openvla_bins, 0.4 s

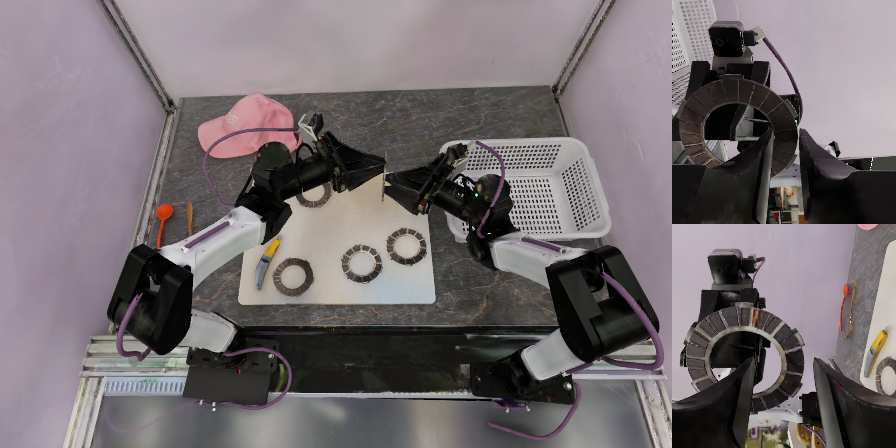R 110 -82 829, -82 -52 26, 7 36 93, 47. L 74 -111 768, 91 -39 9, -8 -38 -92, 19. Camera 945, -6 -45 -89

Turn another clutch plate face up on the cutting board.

129 128 128 128 128 128 150 128 129 129 127 127 129 0
